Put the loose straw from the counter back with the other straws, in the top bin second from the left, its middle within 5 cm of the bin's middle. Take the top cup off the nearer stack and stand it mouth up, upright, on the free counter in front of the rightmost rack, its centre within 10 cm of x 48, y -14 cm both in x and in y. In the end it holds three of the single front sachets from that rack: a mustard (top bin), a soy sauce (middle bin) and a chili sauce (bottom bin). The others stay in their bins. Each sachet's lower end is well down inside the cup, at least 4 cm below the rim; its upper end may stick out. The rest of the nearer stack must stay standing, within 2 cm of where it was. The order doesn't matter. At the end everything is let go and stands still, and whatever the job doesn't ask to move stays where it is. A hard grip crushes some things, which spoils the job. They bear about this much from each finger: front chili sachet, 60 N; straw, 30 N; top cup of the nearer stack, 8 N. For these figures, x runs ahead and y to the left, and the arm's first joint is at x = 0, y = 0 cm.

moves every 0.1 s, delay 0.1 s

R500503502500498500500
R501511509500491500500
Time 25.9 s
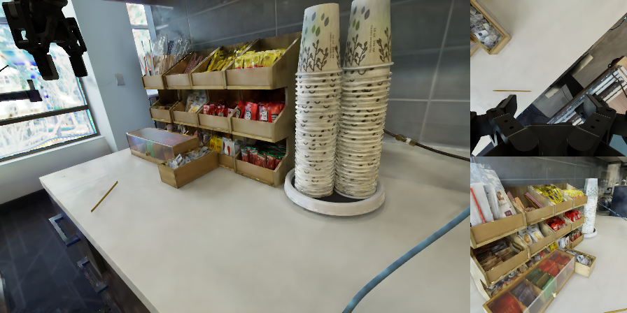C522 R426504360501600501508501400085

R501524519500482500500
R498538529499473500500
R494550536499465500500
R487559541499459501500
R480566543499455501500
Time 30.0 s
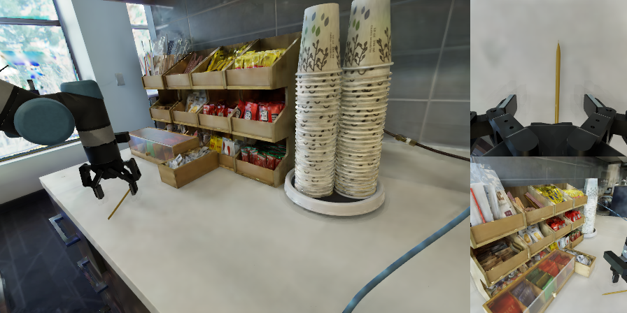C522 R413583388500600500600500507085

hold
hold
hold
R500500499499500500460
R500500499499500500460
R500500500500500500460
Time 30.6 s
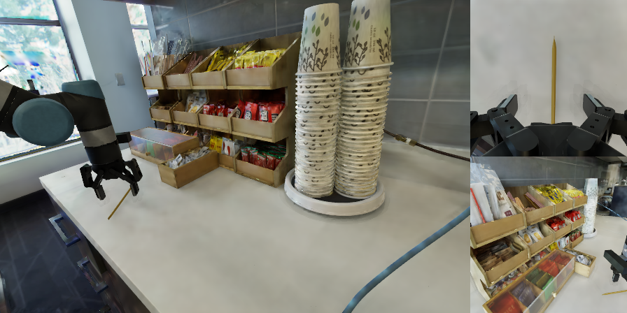C522 R413583388500600500600500507069

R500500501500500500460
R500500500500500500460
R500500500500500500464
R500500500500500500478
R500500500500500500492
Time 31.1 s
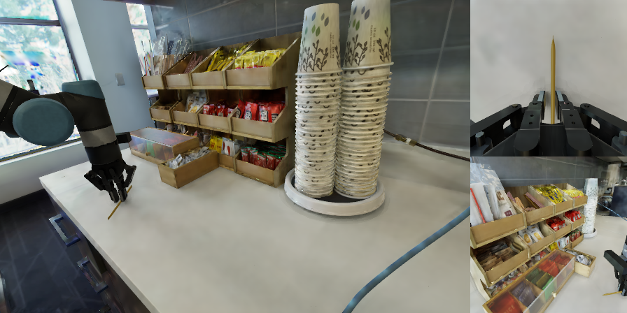C522 R413583388500600500600500507006

hold
hold
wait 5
R500494500
R500488500
R500483500
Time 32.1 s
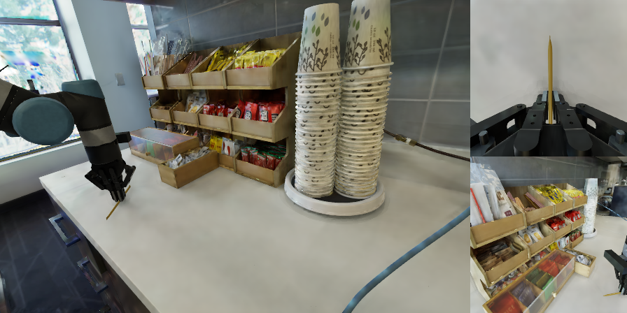C522 R413581388500600500600500507006

R501483501
R501483501
R501489501
R500494500
hold
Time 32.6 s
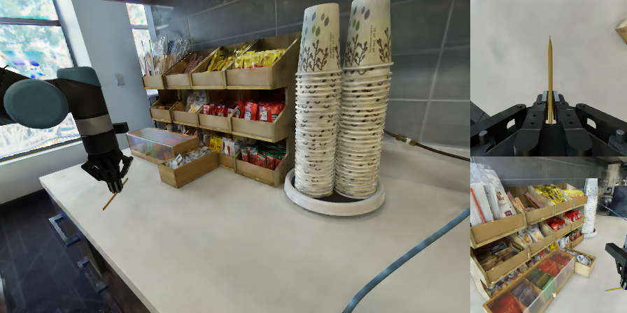C522 R413576388500600500600500507006

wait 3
R501498502501501500500
R504494508503504500500
R508487516506509500500
R512480525510515501500
R516473532513519501500
R519466538516523502500
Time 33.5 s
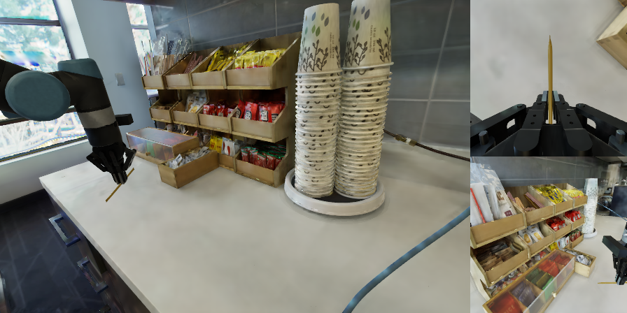C522 R416569396500599511600501491006

R522458542518525503500
R524451544520527505500
R526444545521528507500
R526438545522528509500
R525433543523527511500
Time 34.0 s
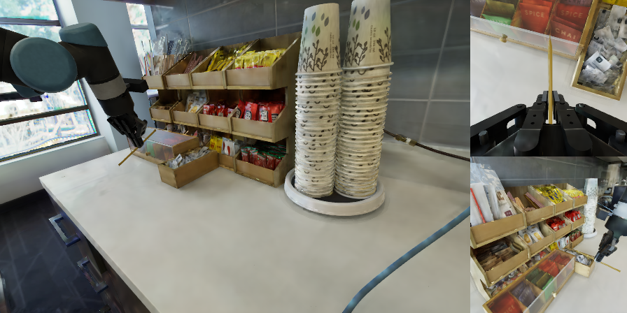C522 R427546416503591541586518453006

R523429540523526512500
R522427536523524514500
R520426532522522514500
R517427527521519515500
R513430522520516515500
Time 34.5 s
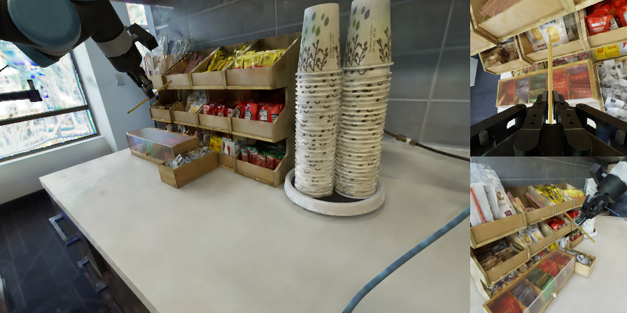C522 R437512432507572569558554438006

R511435518518513515500
R508441514516510514500
R506448510513508512500
R504458507511506510500
R503469504508504507500
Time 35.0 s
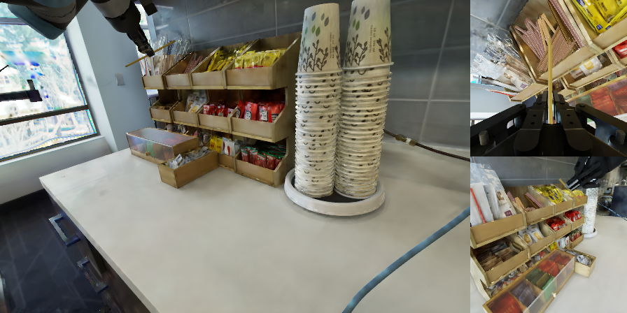C522 R440486438506554584535578447006

R502481503505502504500
R501492501
R501498501
hold
hold
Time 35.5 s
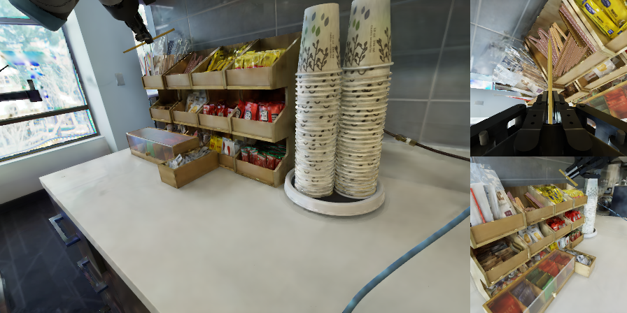C522 R440481438506551586531581450006

hold
R507502507
R522507526
R541516552
R552527572
R552537579
R543540572
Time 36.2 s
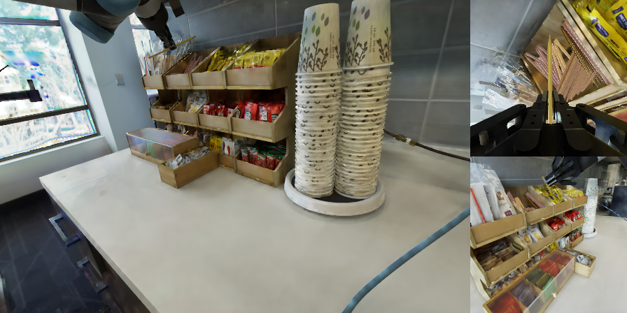C522 R458489461506551586531581450006

R527532551
R512517524
R502505506
hold
hold
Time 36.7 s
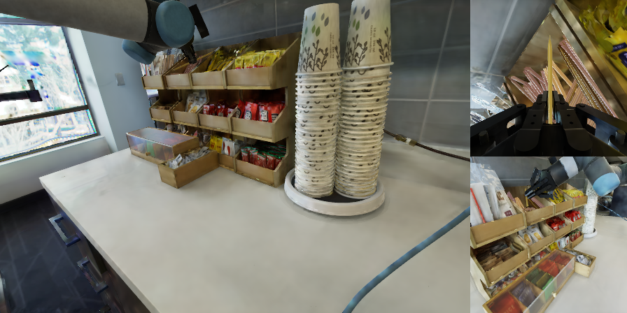C522 R465497473506551586531581450006

hold
R500501500500500500508
R500501500500500500508
R500501500500500500507
hold
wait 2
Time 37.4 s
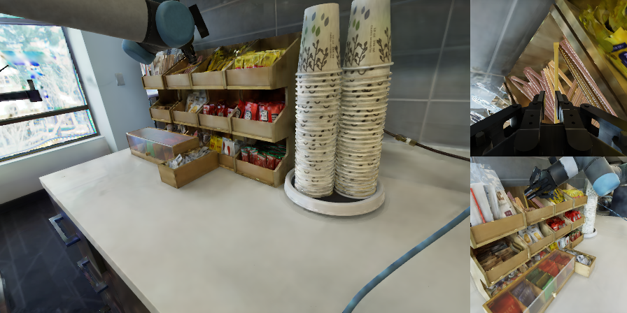C522 R465497473506551586531581450014

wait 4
R498497496
R497494491
R496490487
R497489486
R497489486
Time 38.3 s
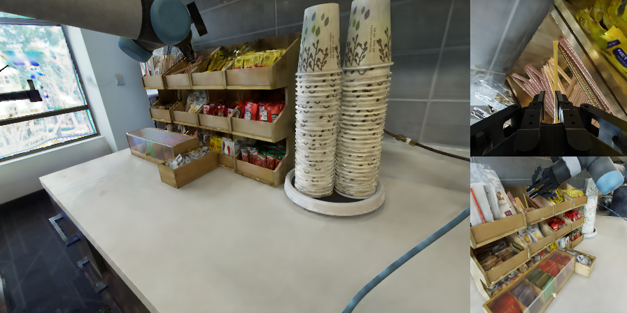C522 R464495470506551586531581450014

R497491488
R497490488500500500540
R497489487500500500540
R497488486500500500540
R496488486500500500540
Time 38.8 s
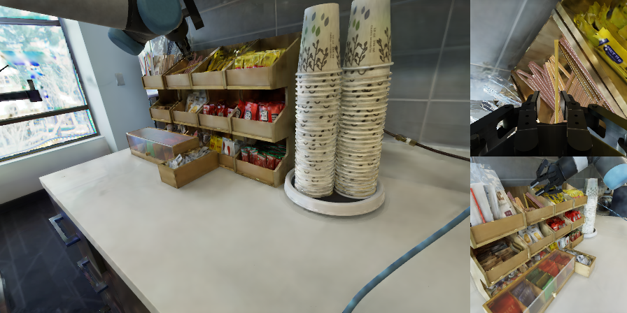C522 R462491464505551586531581450045

R496488486500500500540
R497490488500500500534
R498494493500500500523
R499497497500500500512
R500497498
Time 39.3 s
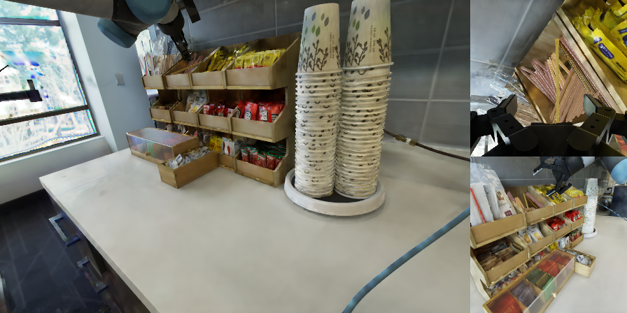C522 R461489461505551586530581450084

R500497498
R500498499
hold
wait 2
R502500497500501497500
R507502489500503490500
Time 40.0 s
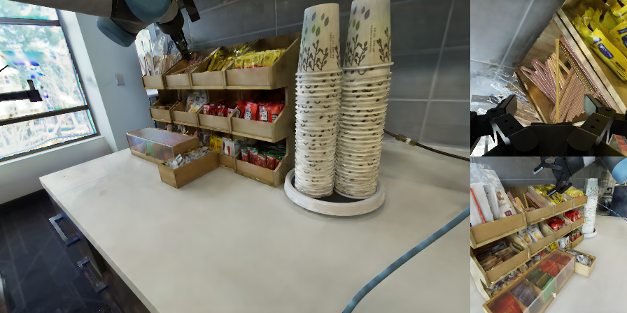C522 R461489460506551586531581450085

R514504477499506481500
R521505464498509473500
R525503452496512467500
R525500440495515463500
R521496431494517461500
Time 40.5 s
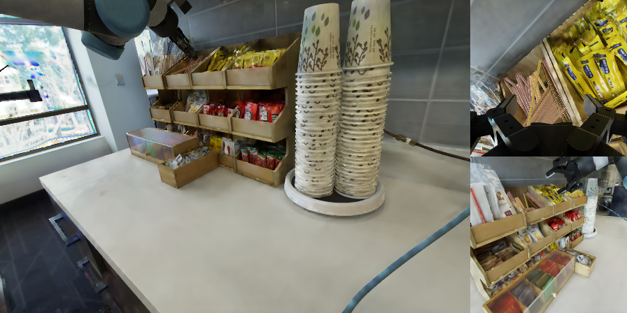C522 R470490443540545580553560440085

R516493423493519462500
R509491421493520465500
R503490422493520469500
R497491430494518474500
R495493444495515481500
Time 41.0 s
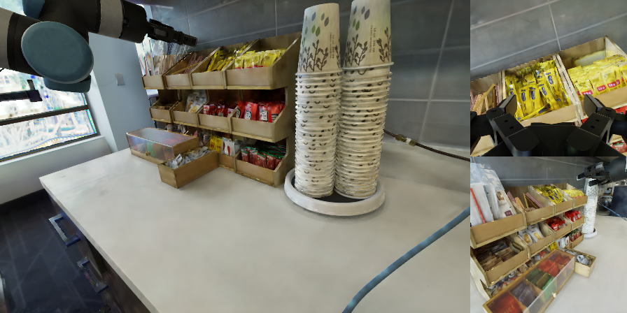C522 R473486408579520557553521418085

R495496465497510489500
R498499484498504496500
R499500496
hold
hold
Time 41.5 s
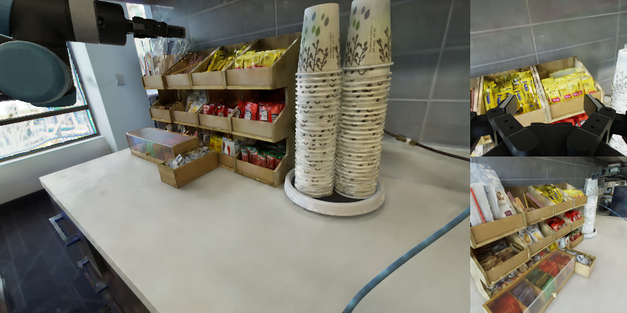C522 R472485399585514550548514414085

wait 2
R503501500501501499500
R511500500502501498500
R523499499504501496500
R534498497505501494500
R544499494506501492500
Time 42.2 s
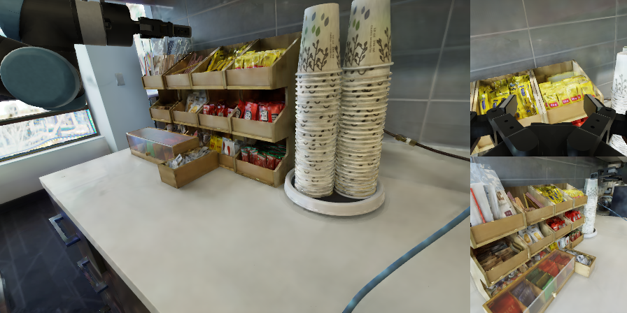C522 R478484399587508549548515414085

R551500489507502490500
R555503484507502489500
R557507479507502487500
R556512473506502486500
R554517468505502485500
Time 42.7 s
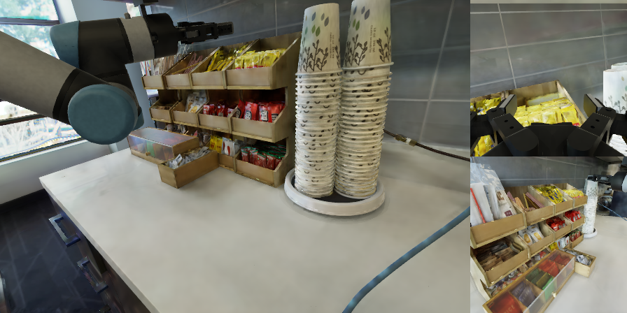C522 R503486391587486547548515414085

R549521464503502486500
R543526462502502486500
R535528461501502486500
R528530462500502487500
R522529466499501489500
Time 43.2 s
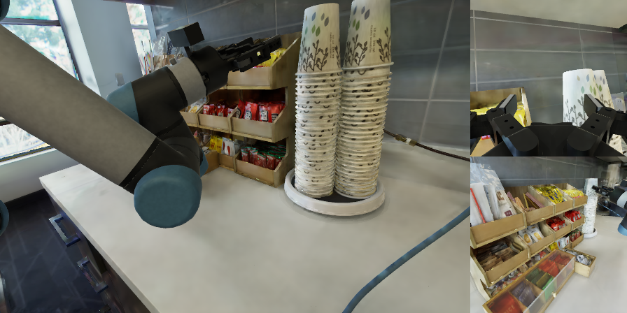C522 R520497373583465543548506412085

R516527471499501491500
R511521478499501493500
R506514486500501496500
R503507494
R502503498
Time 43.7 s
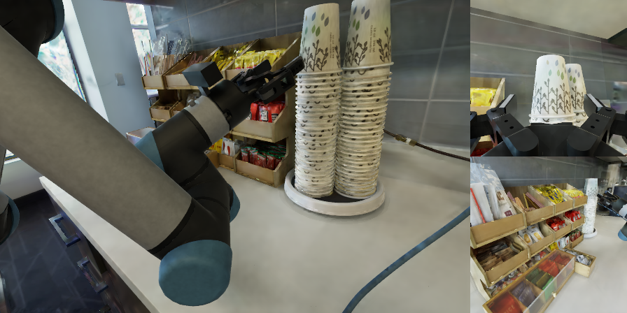C522 R525505364580458543547500412085

R502501500
hold
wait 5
R513494505
R540480519
R561465532
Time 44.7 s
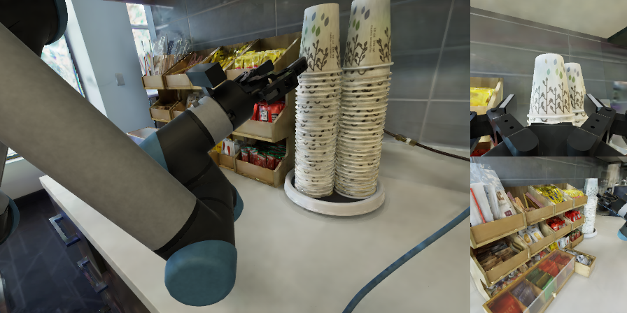C522 R530503366580458543547500412085

R554466533
R527481518
R507495506
hold
hold
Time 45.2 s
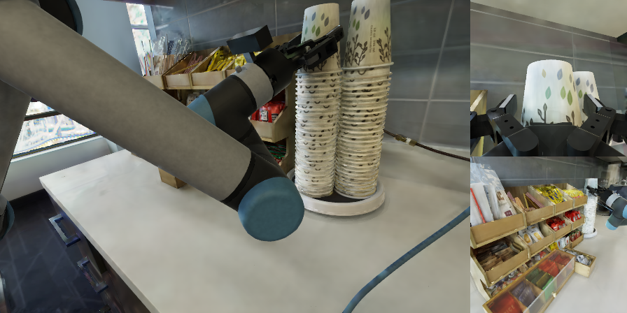C522 R544494374580458543547500412085

hold
hold
R500500500500500500484
R500500501500500500484
R500500501500500500486
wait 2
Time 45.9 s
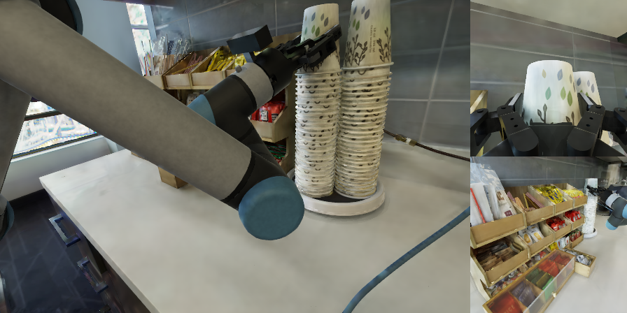C522 R544494374580458543547500412069

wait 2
R501503500
R501508500
R500510500
R499506499
R500503500
R501503500
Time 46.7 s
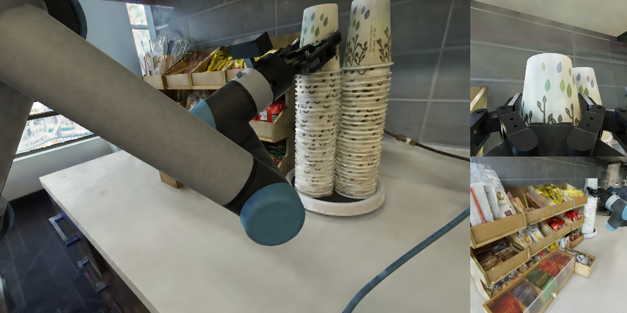C522 R544496374580457543547500412069

R501503500
R500502500
R500502500
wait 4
R501483500
R499442500
R494403499
R490406498
R492446499
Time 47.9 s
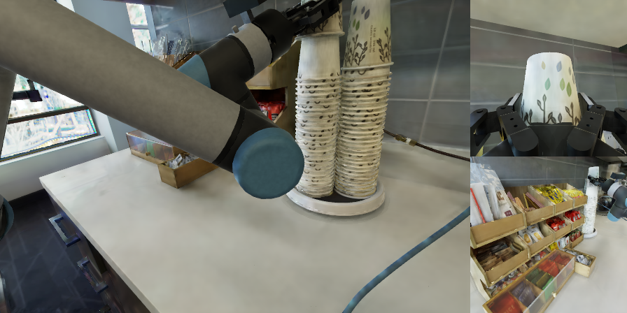C522 R543471374580459543547501412069

R496482499
R498495499
R498496499
R498496500
R498496500
R499497500
